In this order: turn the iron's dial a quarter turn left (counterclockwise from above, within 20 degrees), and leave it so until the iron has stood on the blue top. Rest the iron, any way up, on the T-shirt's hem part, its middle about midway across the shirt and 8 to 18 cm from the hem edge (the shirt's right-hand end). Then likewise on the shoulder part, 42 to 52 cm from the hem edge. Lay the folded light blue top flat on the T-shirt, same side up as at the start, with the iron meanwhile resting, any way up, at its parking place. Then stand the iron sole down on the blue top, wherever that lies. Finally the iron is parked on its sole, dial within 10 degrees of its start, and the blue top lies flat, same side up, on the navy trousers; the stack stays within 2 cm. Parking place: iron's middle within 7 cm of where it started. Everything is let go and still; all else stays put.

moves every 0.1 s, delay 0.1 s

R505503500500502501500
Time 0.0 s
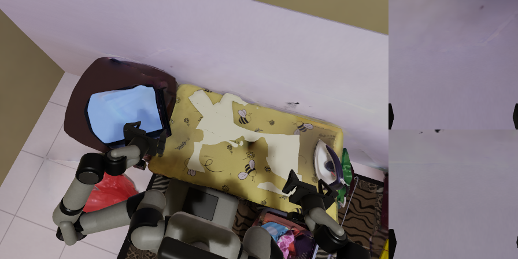C574 R586677262524561575405498532090e587691161 L462680303523562575405498530089e401692222

R511506500500503502500
R521513500500507505494
R528518500500509507494e495519503
R522513500500508506500e497518506
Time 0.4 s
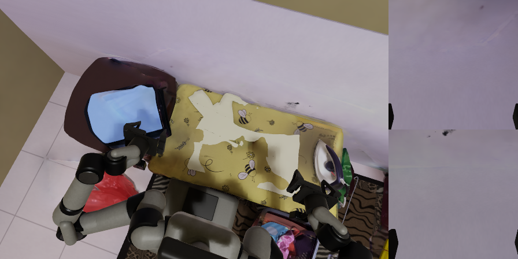C574 R591682262526563573408494538085e586693160 L462680303523562575405498530089e401692222

R523508499501508503492
R528511499501509504492
R533519499500511507500
R521511500501507505500
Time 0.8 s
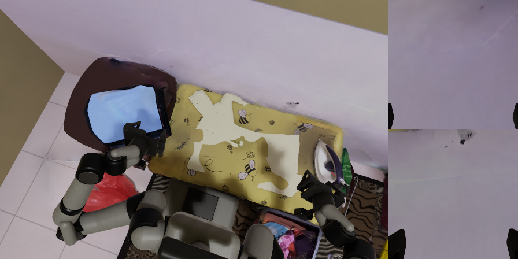C574 R602688262531565569413489548075e585699161 L462680303523562575405498530089e401692222

R521511500501507505493e497512505
R527515500501509506493e498513506
R534517499501512506500
R523508499501508504500
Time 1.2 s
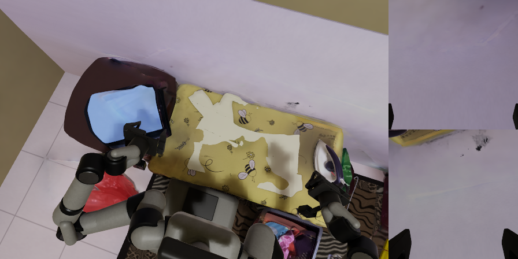C574 R611695262533568565420483558067e583703162 L462680303523562575405498530089e401692222

R521511500501507505494
R527514500501509506494
R533519500500511507500
R521510500501507504500e501509509
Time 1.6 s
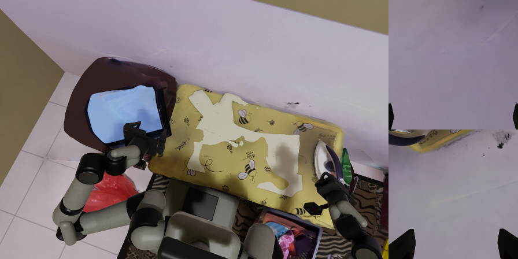C574 R621701261536571561429478567061e583704163 L462680303523562575405498530089e401692222

R520512502500507503500e500510510
R526517502500510502500
R530523502499512503500
R520512501500509503500
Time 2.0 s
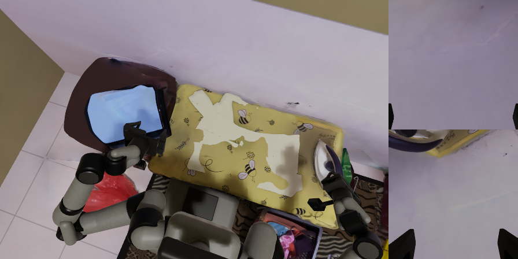C574 R629707262539572557436477573061e583707165 L462680303523562575405498530089e401692222

R517513503500508501495
R522520505499511500495
R524528505498512500500
R515515503499508500500
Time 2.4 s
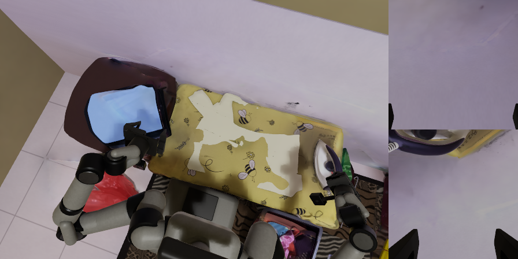C574 R639717262546574548449478583056e584709167 L462680303523562575405498530089e401692222

R514515505499508500500
R520522507498511499500
R521531507496512499500
R517528509496513499500
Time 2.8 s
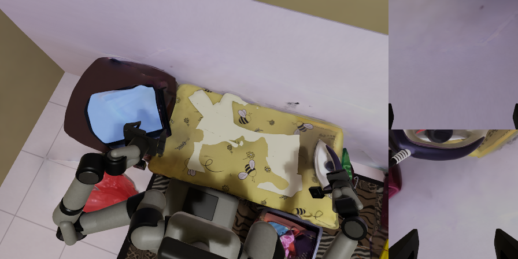C574 R645726265552575540460480590056e585709168 L462680303523562575405498530089e401692222

R513528512495513498500
R509526513495511498500
R505525515495511498500
R503525516494511498500
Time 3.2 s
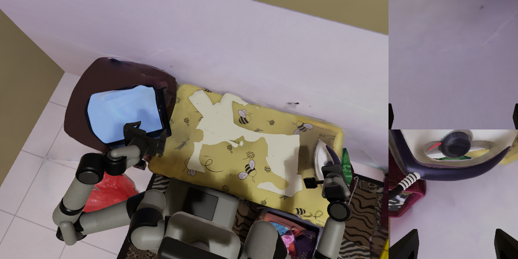C574 R649739269559577526476487596056e589708172 L462680303523562575405498530089e401692222

R500524517494510498500
R504511511497507498500
R503507510498506498500
R504509508497507498500
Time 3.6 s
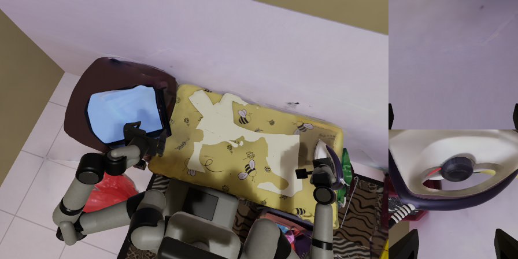C574 R647749275561578514486493599056e594706179 L462680303523562575405498530089e401692222

R499513508496505499500
R504507506498505498500
R504503506499505499500
R503504504499504499500
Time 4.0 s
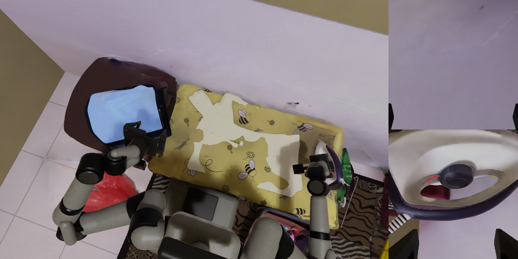C574 R647754278563577507492498600056e596705184 L462680303523562575405498530089e401692222

R502504503499503499500
R501505502499504500500
R502505502499504500500
R502505502499503500500
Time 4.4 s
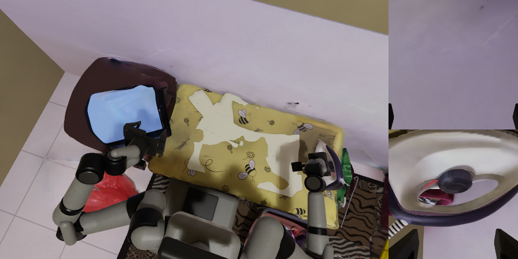C574 R647756280564577504495499600056e596706188 L462680303523562575405498530089e401692222

R502503501e504495506
R502501500e504494503
R503499499
R503499499
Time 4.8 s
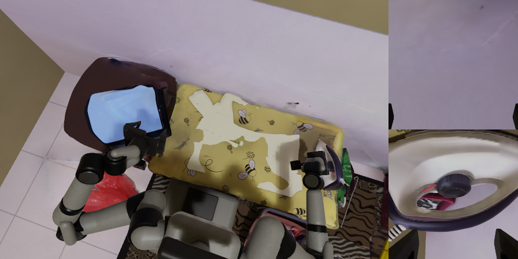C574 R646757281564577503496500600056e596706189 L462680303523562575405498530089e401692222

R502500498
R502500498
R502500499
hold
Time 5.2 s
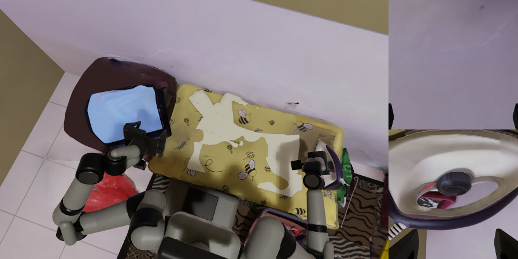C574 R647757280564577503497500600056e596705189 L462680303523562575405498530089e401692222

hold
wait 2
R501503500500502498500
R503506500499503497500
R506512502499505493500
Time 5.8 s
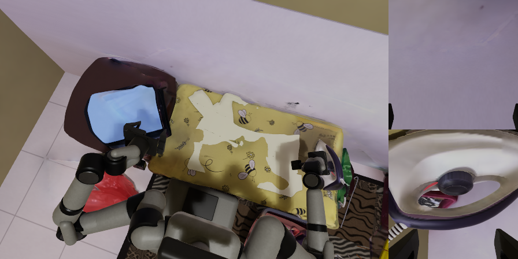C574 R648758280565576501498500600056e596706190 L462680303523562575405498530089e401692222

R509515504500507490500
R509521506499509489500
R511523507499510487500
R511523509500510486500
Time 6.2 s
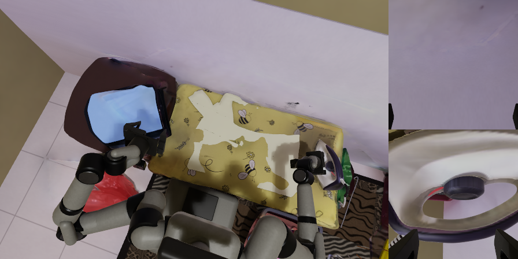C574 R652766280576565491509503600056e592711197 L462680303523562575405498530089e401692222

R511523510500509487500
R511519510501507489500
R511514510501505492500
R506507509501502496500
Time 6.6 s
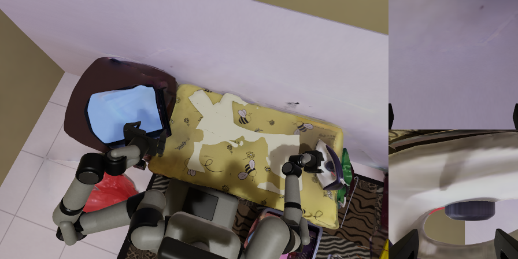C574 R658775281584550479523502597056e585717210 L462680303523562575405498530089e401692222

R506504507
R509502504501500498500
R511503501e503492512
R506501502e505491509
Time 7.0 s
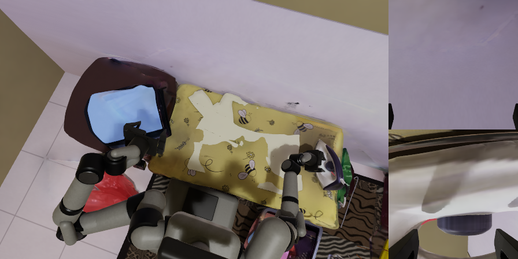C574 R662778281585547477525502597056e583717217 L462680303523562575405498530089e401692222

R505498505
R508498501
R508501499
R507502499
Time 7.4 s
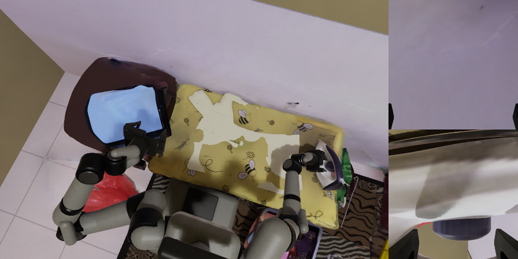C574 R663778282586547478525501597056e584715219 L462680303523562575405498530089e401692222

R506501501
R504501503
R502501504e503495505
R500500503e503495503
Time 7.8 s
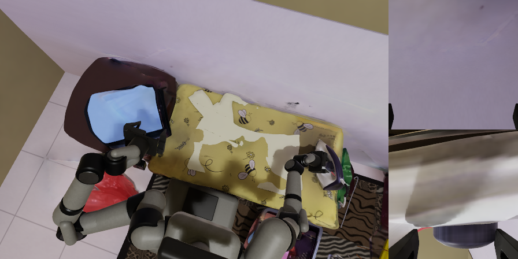C574 R667778280586546477525501597056e584714221 L462680303523562575405498530089e401692222

R499499503
R502499500
hold
R499500502
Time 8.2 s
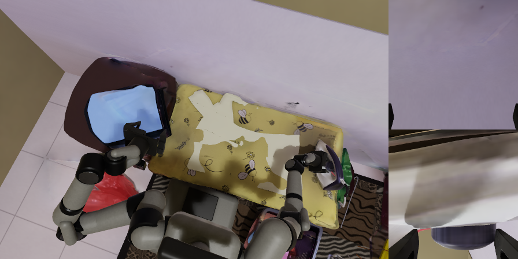C574 R667778281585547477525501597056e585713221 L462680303523562575405498530089e401692222

R499500502
hold
R501499504501498500500
R502499506502497500500
R503500504
R504501500
R503500499499501500486
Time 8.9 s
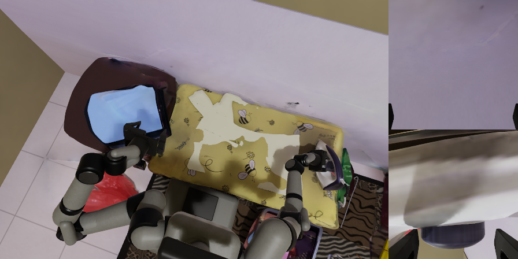C574 R667778282586547481522499598056e585713222 L462680303523562575405498530089e401692222

R500500501499500501486
R498501502500500501493
hold
hold
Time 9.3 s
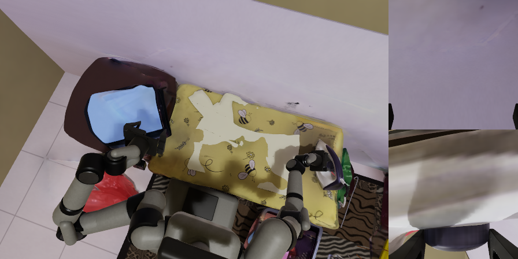C574 R668778282586547480523499597046e585713222 L462680303523562575405498530089e401692222

hold
R499500500500497500506
R499500500500494500500
R501499499500490500500
R502501497499487499500
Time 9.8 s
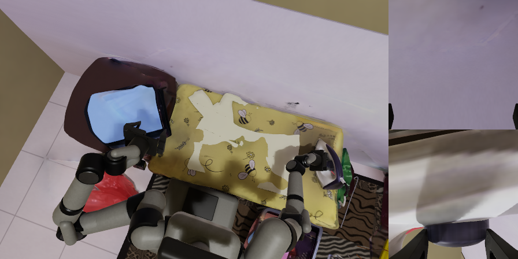C574 R667778283587548485518498598042e586713219 L462680303523562575405498530089e401692222

R503500496499485499500
R502501495499484499500
R502501494498484499500
R502502494498484500500
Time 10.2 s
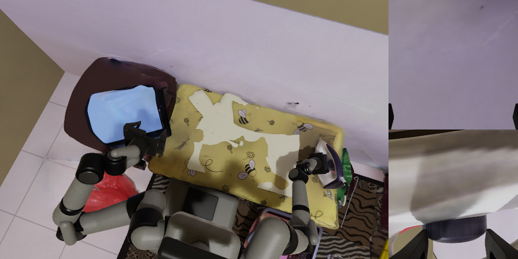C574 R668777283588547501500498600042e590712210 L462680303523562575405498530089e401692222

R502502494499486500500
R501502494499487499500
R499503496499490500500
R499504495498493500500
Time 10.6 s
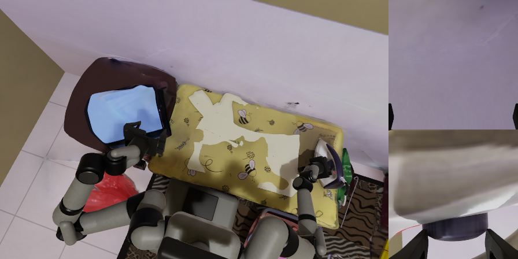C574 R668777282587546520479498598042e594708202 L462680303523562575405498530089e401692222

R499503497499496500514
R499503497499498500514
R499503498499499501509
R499502498
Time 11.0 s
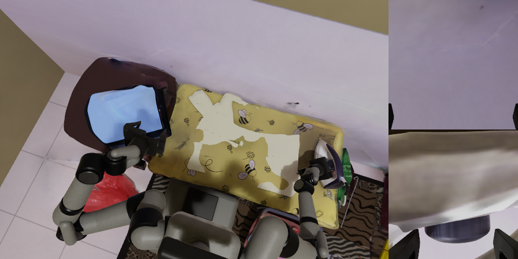C574 R668777282586546523474498597055e595707200 L462680303523562575405498530089e401692222

R500502498
hold
R495500498500503500500
R489499497500506500500
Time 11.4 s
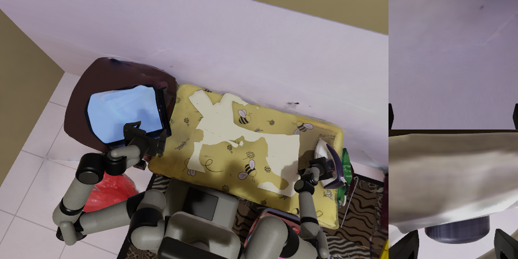C574 R668777282585547523474499597056e595707200 L462680303523562575405498530089e401692222

R487500499500512500500
R491500501500516500500
R493500506501518500500
R497497510502519500500
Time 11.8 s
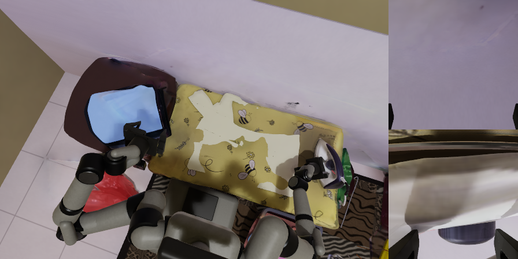C574 R664779280588547508491501600056e592710203 L462680303523562575405498530089e401692222

R501497509502519500500
R503496508502519500500
R503495506502512500500
R503496506502507500500
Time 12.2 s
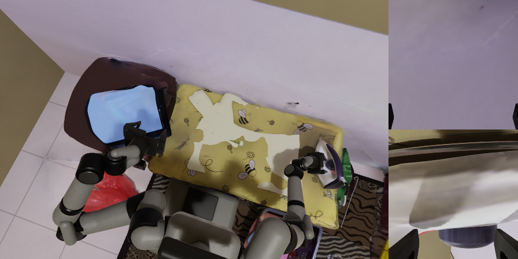C574 R664779282587547487514501599056e587713215 L462680303523562575405498530089e401692222

R506498502501507499500
R505499500501506499500
R500498504502503500500
R500497502
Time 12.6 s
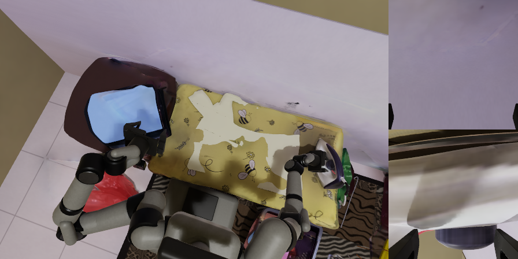C574 R666779282586547481521501598056e585713221 L462680303523562575405498530089e401692222

R501498500
R502498500
R502497500
R501497501
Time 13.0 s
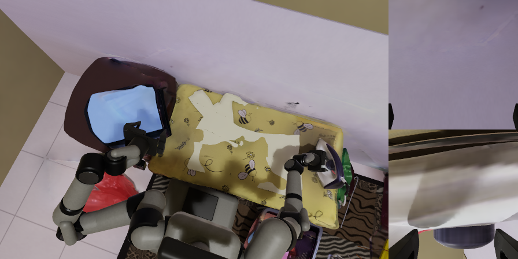C574 R666779282586547480522500598056e585713221 L462680303523562575405498530089e401692222

hold
hold
hold
hold
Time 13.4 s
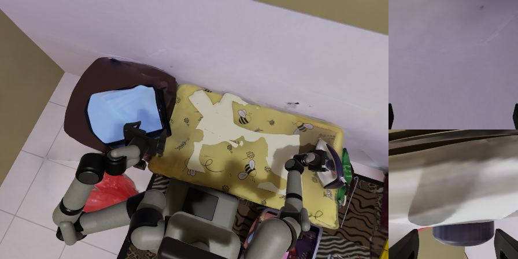C574 R666778283586547480522500597056e585713221 L462680303523562575405498530089e401692222

hold
R506498501500497500500
R513496503500495500500
R513497502499496500500
R509499499
R503502499500499501486
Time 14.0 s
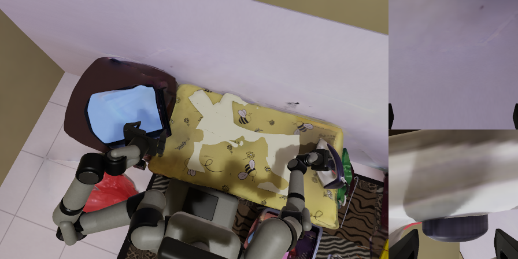C574 R669777284587547483519500598056e586712222 L462680303523562575405498530089e401692222

R501501500500499501486
R501502500499499501493
hold
hold
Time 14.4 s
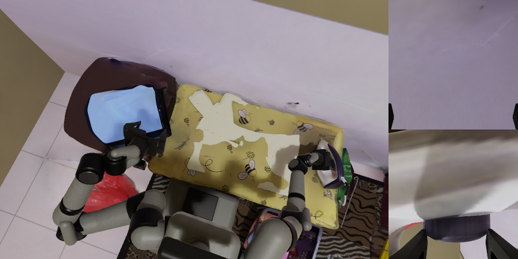C574 R670777283587547483519499598043e586712222 L462680303523562575405498530089e401692222

hold
R500502500500496500500
R499502500500494500500
R500500498500490500500
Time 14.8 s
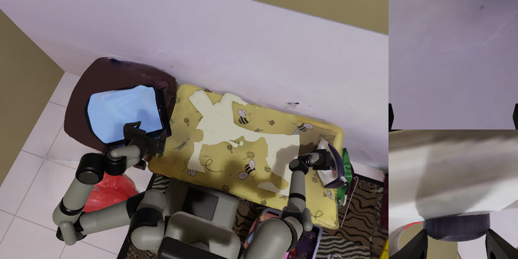C574 R670777284587547486517499599042e587711221 L462680303523562575405498530089e401692222

R499501497499488500500
R501501496499486499500
R500501496499486499500
R500502496499486500500
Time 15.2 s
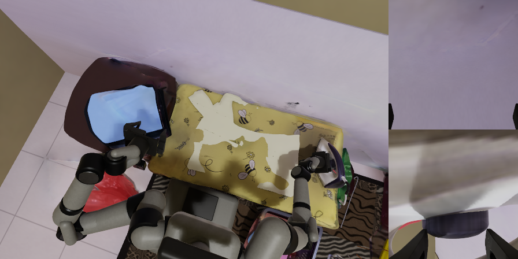C574 R670776284588547499502498600042e590711213 L462680303523562575405498530089e401692222

R500502495499486500500
R500502495499487500500
R500502496499487499500
R499502497499491499500
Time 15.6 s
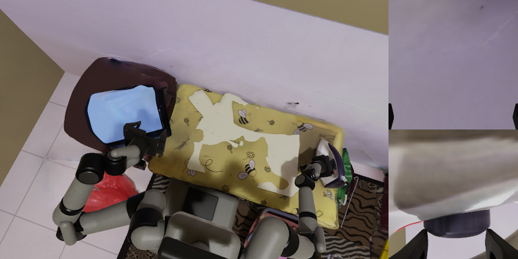C574 R671776283587547518480498598042e594708204 L462680303523562575405498530089e401692222

R499503497498494500500
R498503498499497501514
R499502498499498500514
R499502497499500500509
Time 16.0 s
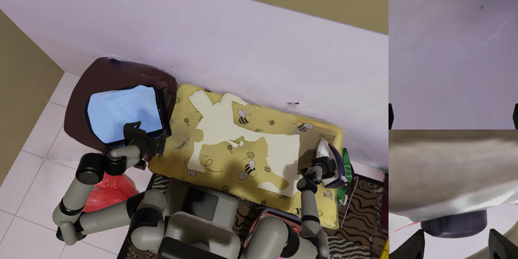C574 R670776284585547525473498596051e595707202 L462680303523562575405498530089e401692222

R500502497
R500502497
R500502497
R494500496499503500500
R489499496499505500500
R488499499500511500500
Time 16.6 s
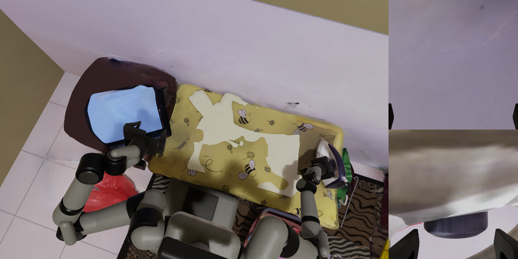C574 R669776282585547522475500597055e595707201 L462680303523562575405498530089e401692222

R491499502501515500500
R492500507502517500500
R496497511502517500500
R500497510502518500500
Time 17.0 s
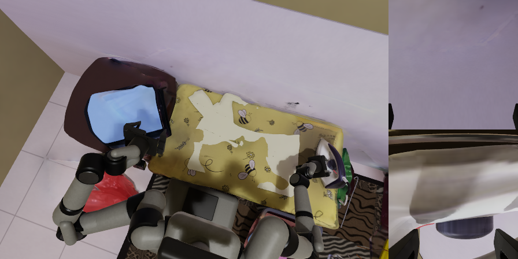C574 R666778281588548504495502600055e592710206 L462680303523562575405498530089e401692222

R502496510503517500500
R505495509503513499500
R506496507502509499500
R503498505502505500500
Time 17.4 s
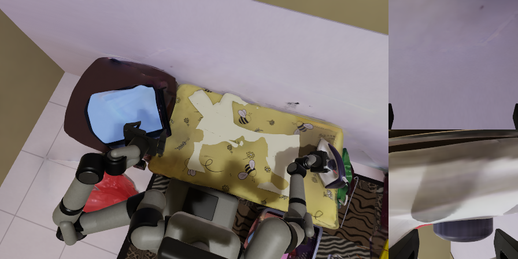C574 R668778283587547487515501599055e587712217 L462680303523562575405498530089e401692222

R501497504502503500500
R500497504
R500497502
R500497502
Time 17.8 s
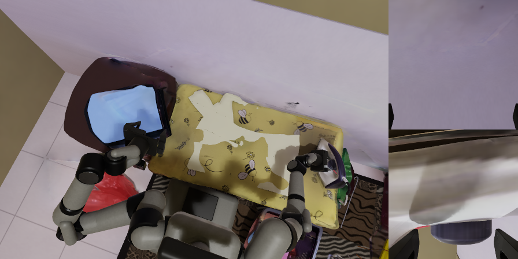C574 R668778283587548484518501598055e586712220 L462680303523562575405498530089e401692222

R501497502
R500498501
R500498502
hold
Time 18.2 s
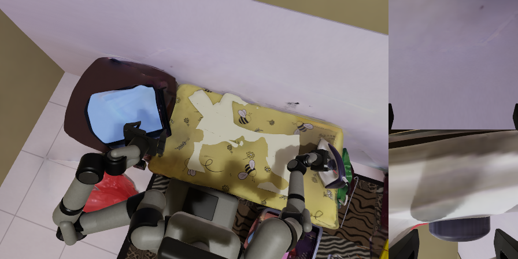C574 R668777283587547484518500598055e586712221 L462680303523562575405498530089e401692222

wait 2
R505499501500497500500
R510499500500495500500
R510500499499496500500
R508501497
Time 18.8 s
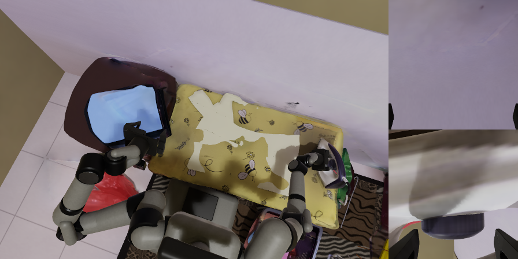C574 R670777284587547487515499599055e586712221 L462680303523562575405498530089e401692222

R503502499499499501486
R501501500500499501486
R500501500500499500493
R500502500
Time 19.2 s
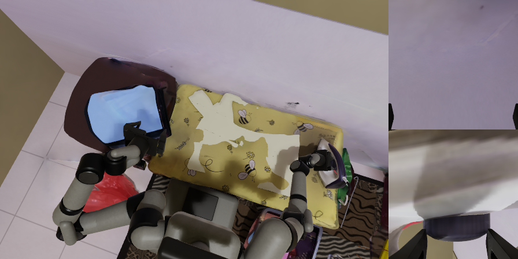C574 R672777284587547487515500599043e587711221 L462680303523562575405498530089e401692222

hold
hold
R500502499499497501500
R500501499499495500500
R500500499500491500500
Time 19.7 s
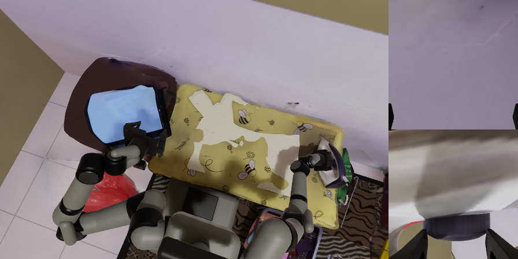C574 R672776284588547489513500599042e587711220 L462680303523562575405498530089e401692222

R499501498500489500500
R500502497499487500500
R500503496499487500500
R500503496499487500500
